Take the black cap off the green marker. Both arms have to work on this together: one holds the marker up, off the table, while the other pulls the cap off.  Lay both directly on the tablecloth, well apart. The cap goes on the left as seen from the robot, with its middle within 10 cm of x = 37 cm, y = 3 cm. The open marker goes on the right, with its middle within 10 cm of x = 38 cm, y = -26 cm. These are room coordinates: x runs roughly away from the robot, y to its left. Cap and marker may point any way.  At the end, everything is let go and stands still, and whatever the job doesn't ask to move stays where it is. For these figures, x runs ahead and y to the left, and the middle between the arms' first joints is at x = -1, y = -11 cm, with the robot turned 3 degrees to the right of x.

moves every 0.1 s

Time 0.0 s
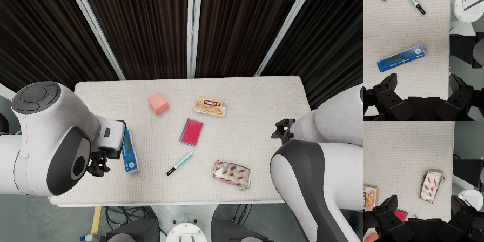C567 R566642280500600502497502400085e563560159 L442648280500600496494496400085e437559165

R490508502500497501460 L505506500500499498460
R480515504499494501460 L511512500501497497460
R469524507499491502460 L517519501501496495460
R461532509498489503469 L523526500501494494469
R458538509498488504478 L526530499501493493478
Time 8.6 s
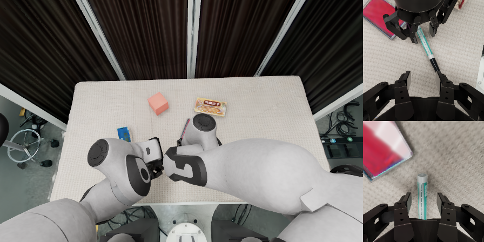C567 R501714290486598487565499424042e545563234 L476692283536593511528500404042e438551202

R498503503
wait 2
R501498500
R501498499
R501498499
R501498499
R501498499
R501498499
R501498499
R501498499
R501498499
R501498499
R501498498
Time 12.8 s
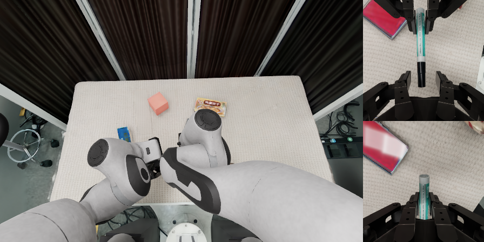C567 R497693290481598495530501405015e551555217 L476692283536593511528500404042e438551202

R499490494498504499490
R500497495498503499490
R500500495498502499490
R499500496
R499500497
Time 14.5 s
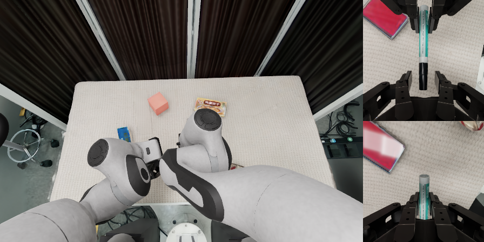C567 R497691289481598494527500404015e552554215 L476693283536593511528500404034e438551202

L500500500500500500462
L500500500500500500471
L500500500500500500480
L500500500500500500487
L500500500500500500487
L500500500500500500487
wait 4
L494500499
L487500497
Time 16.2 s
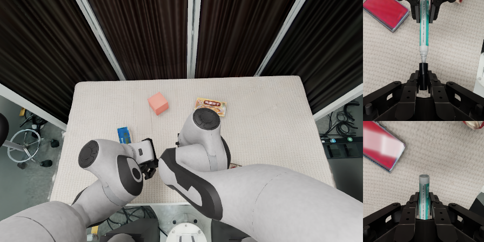C567 R496692289481598494527499404015e551555215 L470693282536593510528500404013e437551200

R503500499 L484499494
R501500498 L488497495
R501500498 L490497496
R501500498 L491497496
R501500498 L491497496
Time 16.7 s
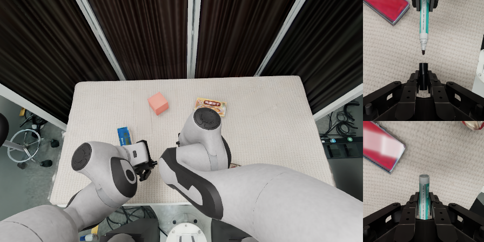C567 R497692289481598494527499404015e551555215 L466693281536593511528500404013e435551198

L493497496
L495497497
L497497497
L498497498
L498497498
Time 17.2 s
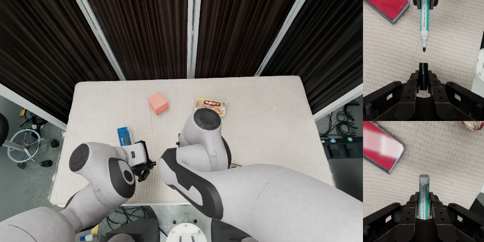C567 R497692289482598494527499404015e551555215 L465693280536593511528500404013e435551197

L498497498
L498497498
L499498499
hold
hold
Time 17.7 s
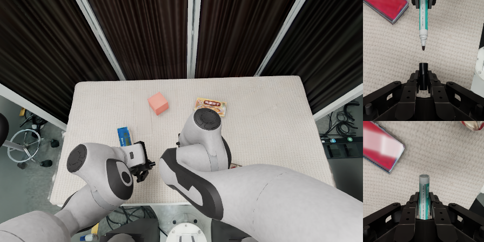C567 R497692289481598494528499404015e551554215 L465692280536593511527501404013e434551195

hold
hold
hold
hold
hold
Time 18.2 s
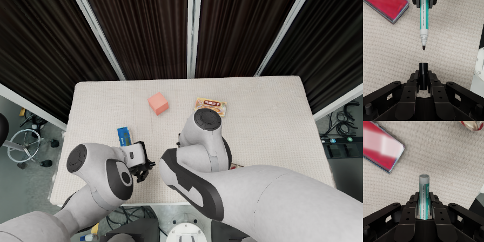C567 R497692289481598494528499404015e552554215 L465692280536593511528500404013e434551195

R512502504 L504505503
R525504508 L508510506
R538507512 L509516508
R545508515 L509521511
R547509516 L507526515
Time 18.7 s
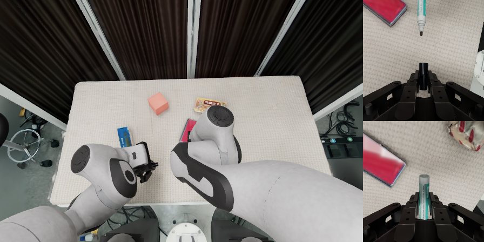C567 R508693292482598494528499404015e553554216 L468694280538592510528499404013e435551199

R532507511 L503522514
R530510510 L501524514501501503490
R530513511 L500526514501501503490
R536517513 L500528514502501503490
R527516512 L499524512502501503490
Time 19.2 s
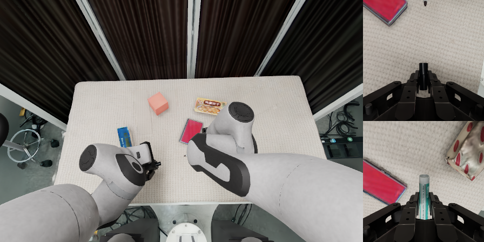C567 R522696296482598494528499404015e556555218 L470700281539592510528498404013e440552209

R527522513 L498526511501501504490
R525527513 L498526510501501504490
R526530515 L497526510502501503490
R523528514 L497524510502501504490
R517528514 L497523509501501504490
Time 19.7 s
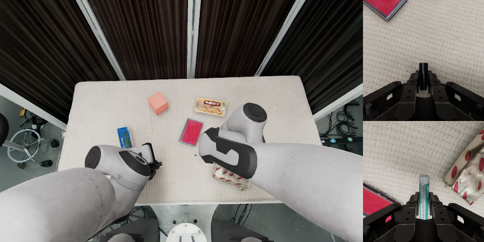C567 R532703298482598494528499404015e556556224 L470706282539592510529498404013e445554218

R510526514 L498521508501501504490
R505525514 L498519507501501503490
R503523514 L498517506501501503490
R503521514 L498516506501501503490
R502517513 L499513506501501503490
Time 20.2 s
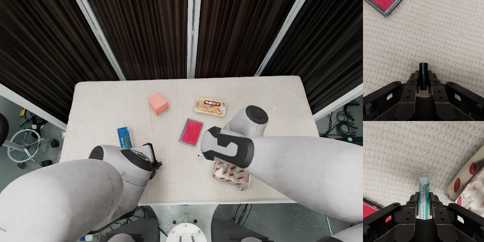C567 R535709298482598493529499404015e556559229 L469710283538592510529498404013e448555223

R501516512 L499513505502501503490
R500515512 L500512505502501503490
R499516511 L500513504501501503490
R498516511 L499513504501501503490
R498514511 L499512504501501503490
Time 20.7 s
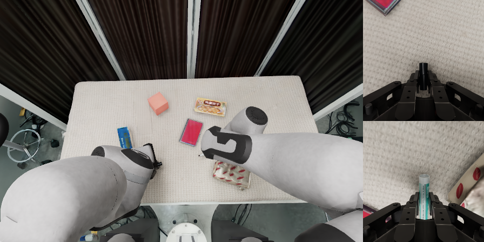C567 R536712299482598493529499404015e556560232 L469712283538592510529499404013e449556225

R498512511 L499510504501501503490
R498510510 L500509504501501502490
R497508510 L500508504
R497508510 L500508504
R497507510 L500508503
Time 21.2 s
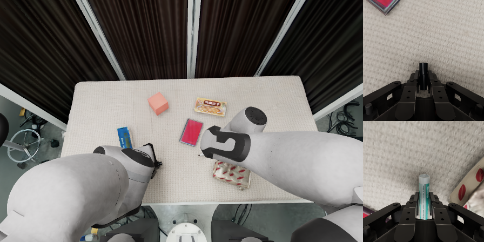C567 R536713300482598494528499404015e555561234 L469713284538592511529499404013e450557226

R498507509 L499506502
R499506506 L499504501
R499504503
hold
L500498500
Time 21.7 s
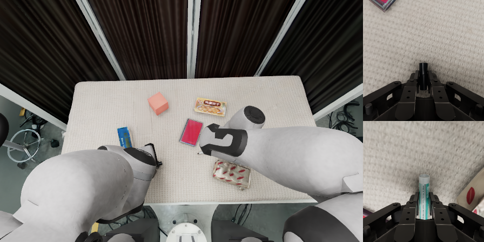C567 R535715302481598494527499404015e555562236 L469715284536593510528500404013e451558228

L500498500
R500498499 L500498500
R500498499 L500498500
R500498499 L500498500
R500498499 L500498500
R500498499 L500498500
R500498499 L500498500
R500498499 L500498500
R500498499 L500498500
R500498499 L500498500
R500498499 L500498499
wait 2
R500500498 L500500498
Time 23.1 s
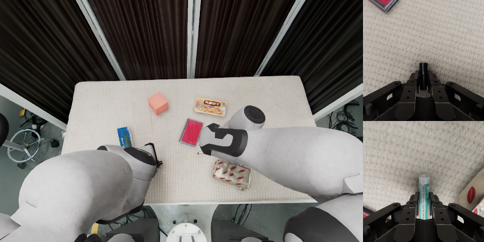C567 R535714302481598494527500404015e555562236 L469714285536593511528500404013e451557228

R501500498500500500519 L499500498500500500521
R501500497500500499519 L499500498500500500521
R501499498500500499519 L499499498500500500521
R500498498500500500511 L500498499500500500512
R500489499 L500488499
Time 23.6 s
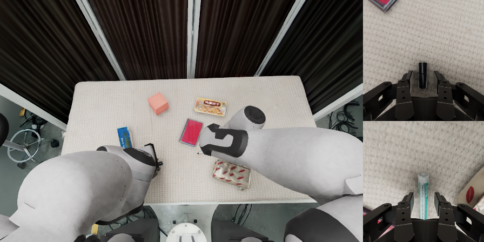C567 R535714302481598494527500404034e555562235 L469714284536593511528500404034e450557226

R500480499 L499480500
R502464499 L497464499
R503452497 L495452498
R505442497 L492443496500499499540
R507438496 L489439494501499499540
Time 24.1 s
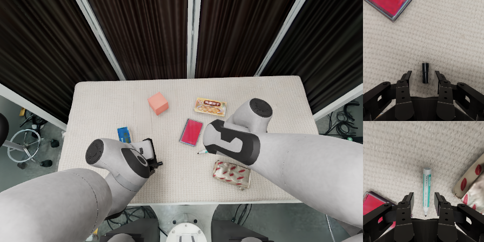C567 R536701304481598496529501404034e557557226 L468702286534593510526501404041e443553214

R507445494498501499540 L489445490501498498540
R508453493498501498540 L490452487500498497540
R507472492498501498540 L495469486499499498531
R506487492497502498540 L498484488498500499523
R506497493497502498532 L501495490497500499514
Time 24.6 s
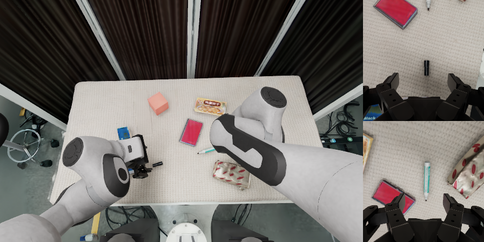C567 R536686303480598497528503404066e560553213 L464687285536592514528503404082e433552192

R506502494496501498524 L502501492497500500506
R505503495497501498515 L502503494496500500500
R505502497497501498507 L502503495497500500500
R504501498 L502502497
R502501500 L501501499
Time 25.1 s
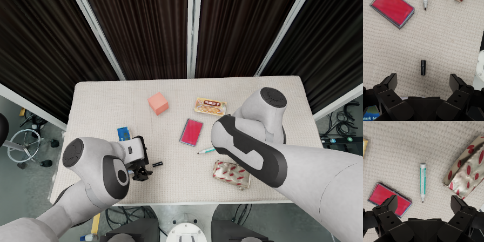C567 R538687302482598495528500404085e561553213 L465687283536592512528501404085e433552191

hold
R499500502
R499500502
R499500502
R499500502
R499500502
R499500502
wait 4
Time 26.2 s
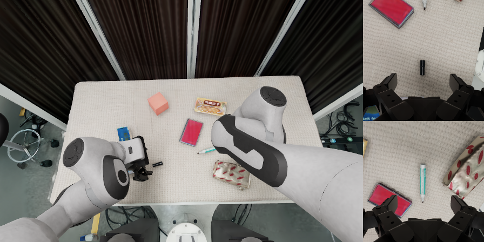C567 R538687302482598494528499404085e561553213 L465687283536593511528501404085e433552191

hold
hold
hold
hold
hold
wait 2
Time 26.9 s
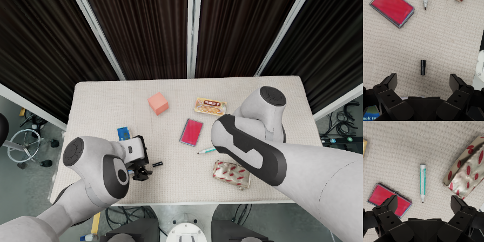C567 R538687302482598494528499404085e560553213 L465687283536593511529500404085e433552192

hold
hold
hold
hold
hold
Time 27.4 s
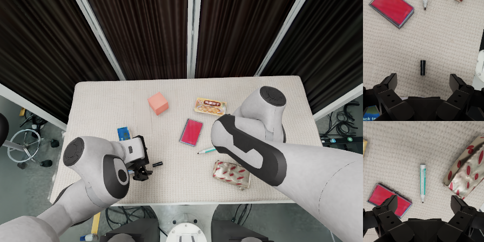C567 R538687302482598494528499404085e560553213 L465687283536593511528500404085e433552192

hold
hold
hold
hold
hold
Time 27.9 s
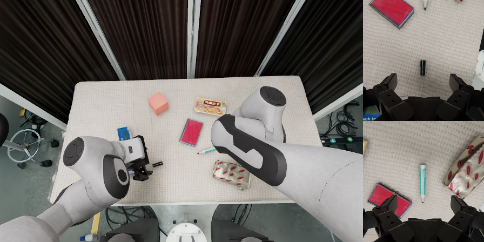C567 R538687302482598494528499404085e560553213 L465687283536593511528500404085e433552192

done
